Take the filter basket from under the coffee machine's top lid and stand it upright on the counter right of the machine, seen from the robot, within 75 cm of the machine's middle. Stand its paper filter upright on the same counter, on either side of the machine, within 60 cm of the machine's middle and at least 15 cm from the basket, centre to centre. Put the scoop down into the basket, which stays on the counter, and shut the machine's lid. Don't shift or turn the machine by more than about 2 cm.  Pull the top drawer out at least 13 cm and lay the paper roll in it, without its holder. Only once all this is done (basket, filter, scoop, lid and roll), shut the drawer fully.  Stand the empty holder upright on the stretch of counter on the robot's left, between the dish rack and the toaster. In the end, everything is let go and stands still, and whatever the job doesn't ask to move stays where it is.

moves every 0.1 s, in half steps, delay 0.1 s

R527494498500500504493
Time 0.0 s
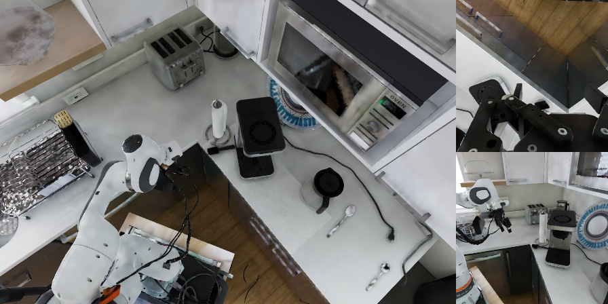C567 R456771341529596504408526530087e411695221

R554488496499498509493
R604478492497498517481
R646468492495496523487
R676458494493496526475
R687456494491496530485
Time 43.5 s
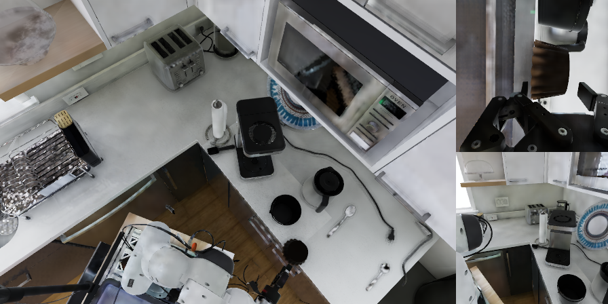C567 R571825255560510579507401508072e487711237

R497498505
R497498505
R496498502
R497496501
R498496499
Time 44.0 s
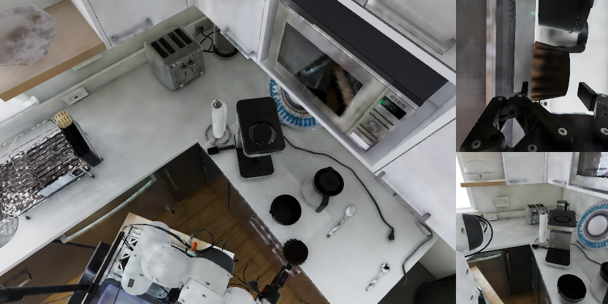C567 R571825255560511579507401508072e487711237

R498496499
R498496499
R500496500
hold
hold
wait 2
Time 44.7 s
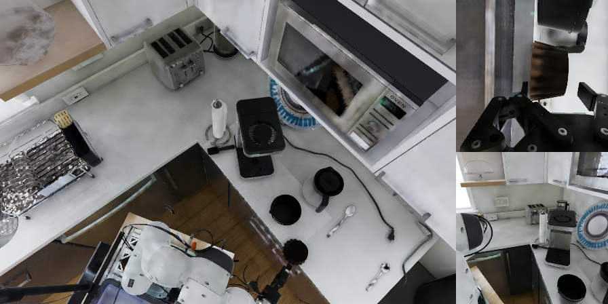C567 R571824255560511580507401509072e487711237

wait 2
R505504510
R512504519
R521506527
R527506533
R534508533
R539508529
R535504519
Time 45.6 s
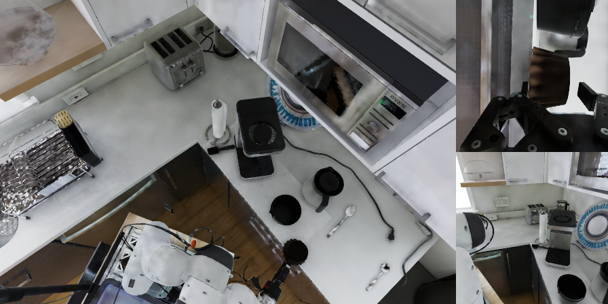C567 R572824260558511581507401508072e488711239

R530500509
R523490500502506497500
R521480497505506496500
R519470496510506492492
R517460496514506490492
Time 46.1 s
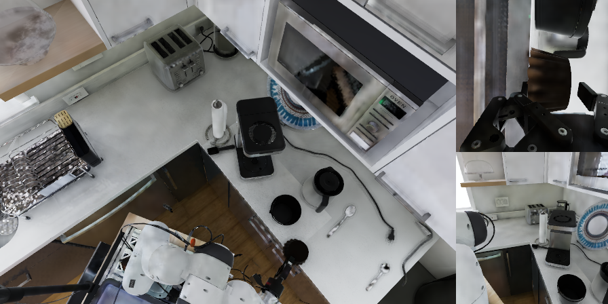C567 R574823263558510581506401508071e488711240

R515454498521506485482
R517450496526506481489
R519450500531506477477
R522456502534506476486
R526468507535506475474
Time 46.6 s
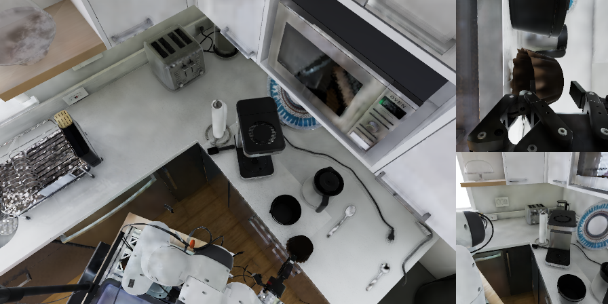C567 R575813264558496581498400496048e488711239

R531476510534506472483
R534484509529506473479
R535490508526506474485
R529498499519506481493
R524502491511508486500
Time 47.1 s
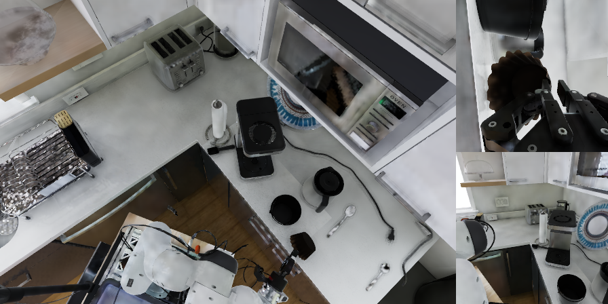C567 R577807269556476579488403479018e491716236

R521504485507508488500
R519502484506508490500
R518502483505508492500
R517504484505508492500
R515506488504506493500
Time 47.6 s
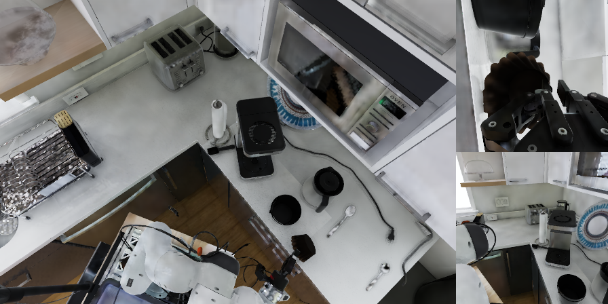C567 R579807269556472578485404477018e493719235

R510506492503504495500
R505506496
hold
hold
R501496503
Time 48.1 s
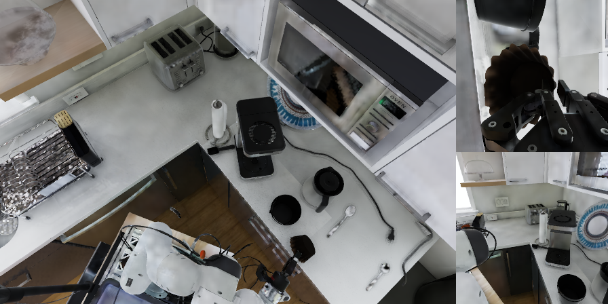C567 R580808267557469576481405475018e494722233

R499494502
R499496502
R496496502
R496496502
R496496502
R496496502
R496496502
R496496502
R496498502
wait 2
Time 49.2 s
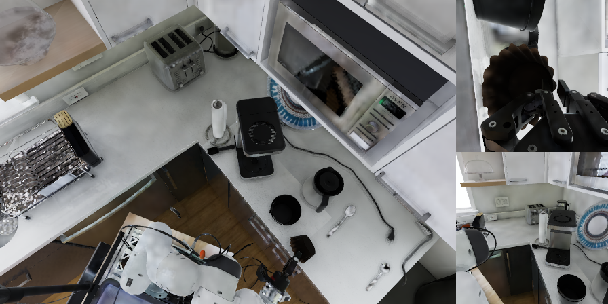C567 R580808267557469576481405475018e494721233

hold
hold
hold
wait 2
R503500499499500502491
R503498499499500502491
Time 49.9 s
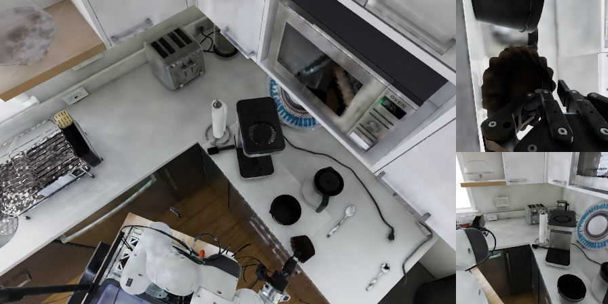C567 R580808267557469576481405475017e494721233

R503496499499500502484
R502496501499500502492
R502496501499500502493
R500500500499500502495
R500502500499500502495
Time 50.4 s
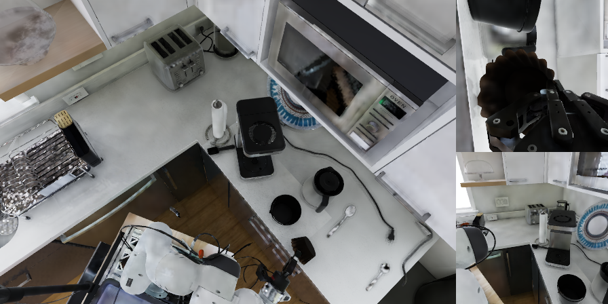C567 R580806267557469576481405475005e493720234

R503502499499500502495
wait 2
R508482503497504512495
R512464507492510524495
R518438513489516536495
R519416519487520544495
R523426517489522555495
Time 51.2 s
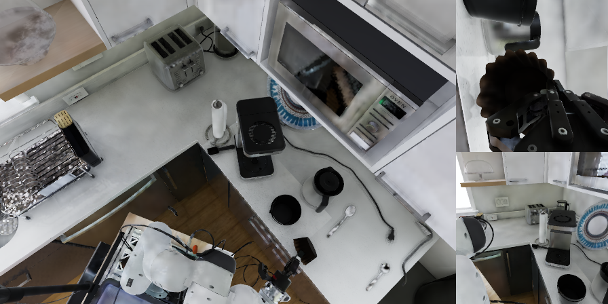C567 R583804268564478574491403479005e488713238

R525444513493524564495
R530470509498526572495
R535490505501528574495
R540500504503530575495
R546508502503530575495
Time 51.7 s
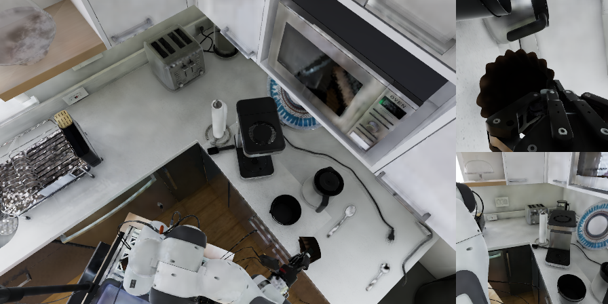C567 R590796269576513563530406483005e471694251

R554508503504530573495
R562510503504528573495
R566512504503526575495
R567516502502524569495
R559516499501520552495
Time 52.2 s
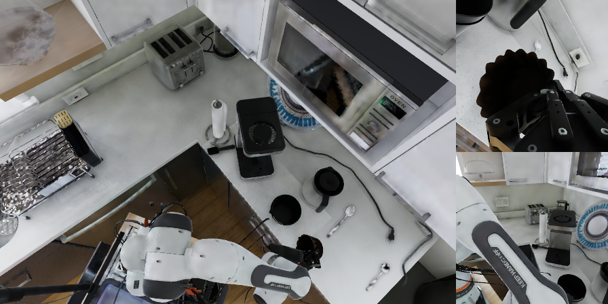C567 R596797269572549550567431472005e465691258

R558526501503518549495
R548536499503514537495
R549544497503514544495
R546544498503512537495
R543556496510516549495
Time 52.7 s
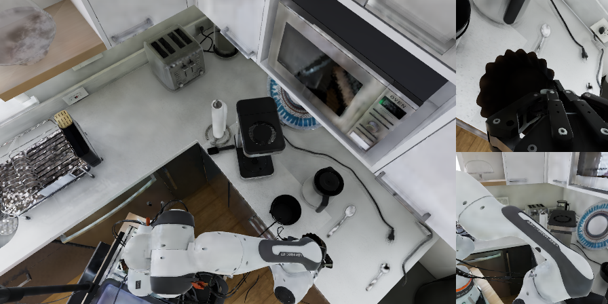C567 R602796268560568543580453463005e468692260

R539570494516520557495
R535584493524524567495
R532594490528524572495
R532598487530526573495
R531600484529526575495
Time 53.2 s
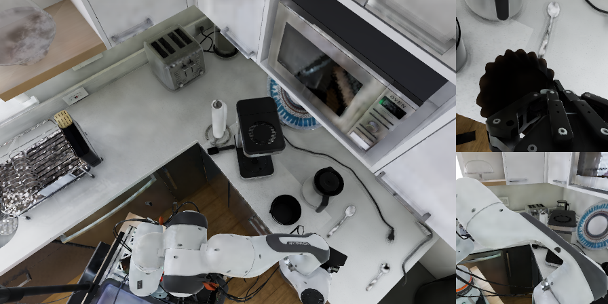C567 R605803266540581544583488446005e477698260

R529594487525520565495
R527590491521514553495
R522582495513506536495
R515576498509500524495
R510566499505496515495
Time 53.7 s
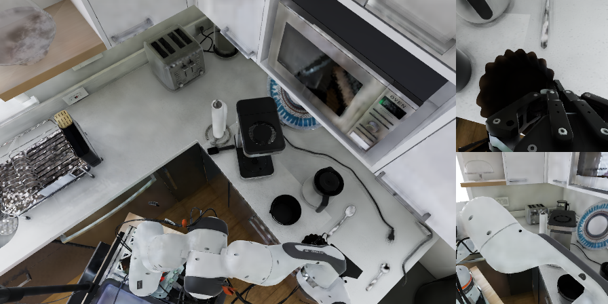C567 R608815264521584550574520435005e489708258

R504556500505494510495
R502542501504494509495
R500532500505494508495
R499526502505494508495
R499526502505494508495
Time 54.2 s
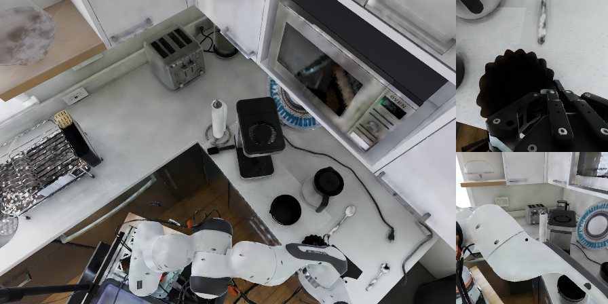C567 R609819264520584550573522435005e492712258

R499526502505494508495
R499526502505494508495
R500526500503496507495
R501520498502496504495
R502510501
hold
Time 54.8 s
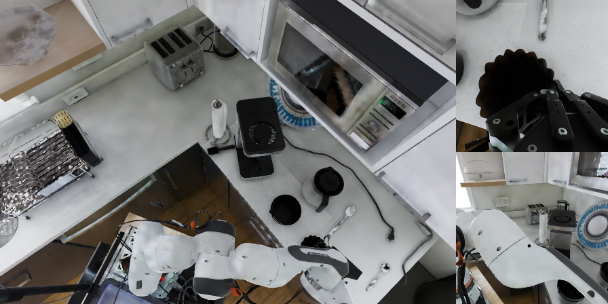C567 R609822264516584552573525437005e494714257

hold
hold
hold
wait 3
R498500499500502500514
hold
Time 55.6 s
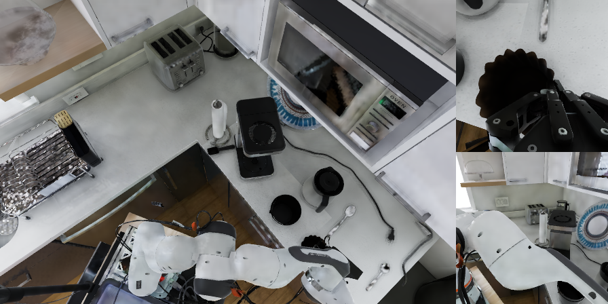C567 R609822264515584553574526438005e495715256

hold
R498500499500502500496
R500498500500502500490
R500496500500502500492
hold
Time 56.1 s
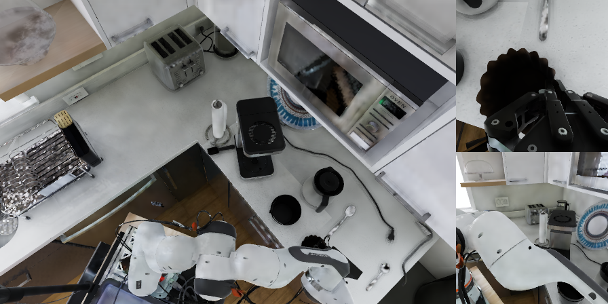C567 R609823264515584553574526438009e495715256

hold
hold
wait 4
R500490500500500500510
R500484500500500500510
R503458492500500500509
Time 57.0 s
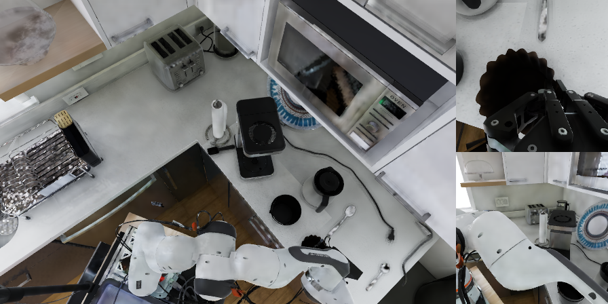C567 R609823264515584552573526437015e494715256

R506432487
R496416488498494499500
R484408492496486500500
R440408517489468495500
R400410539483450494500
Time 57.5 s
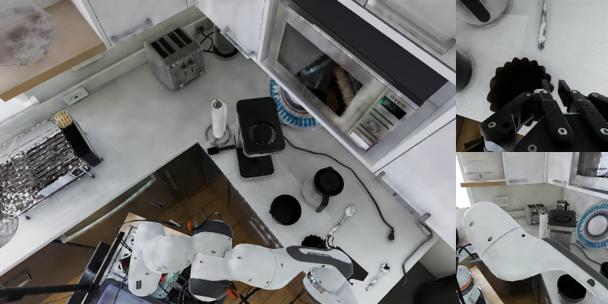C567 R610811263517584551575523438020e490710257

R363412561476436490500
R340412572474426489500
R326410575473422486500
R319410571473422486500
R314420568472422485500
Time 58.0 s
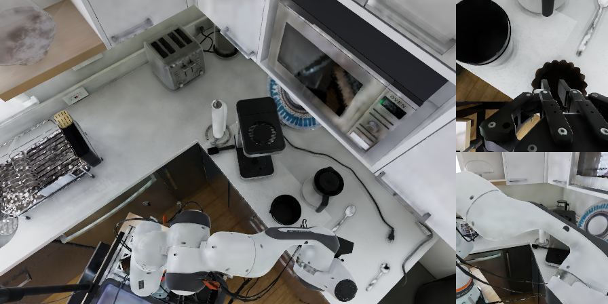C567 R591795275506591542594508468020e474696261

R312430567472422485500
R311446569475420484500
R313460570473420483500
R316476569473420483500
R317488570472422480500
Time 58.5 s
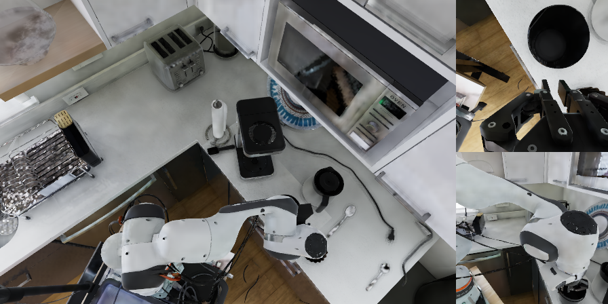C567 R560783290498597525599498515020e447685262

R324496571472422480500
R328500572473422479500
R336504577475424480500
R348506582475426480500
R360510592477430481500
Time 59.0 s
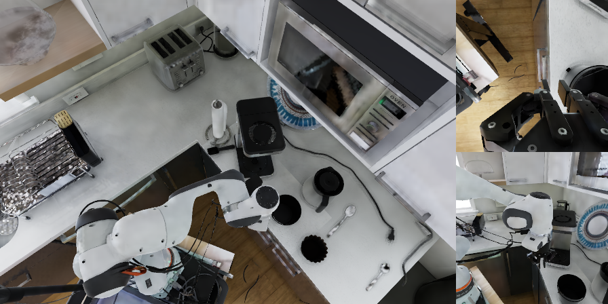C567 R529783307500600507581496559020e422683259

R373512602478432482500
R386516615480436483500
R398520625479440485500
R409524634479442485500
R417526644480446487500
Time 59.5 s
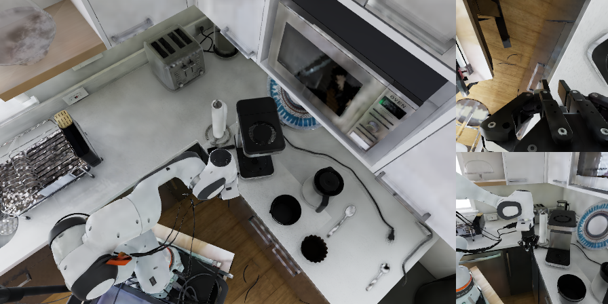C567 R504786329511599495550499586020e411685257

R421530653479448489500
R425530663479448492500
R426532671481448493500
R427534678480450495500
R425536682480450495500
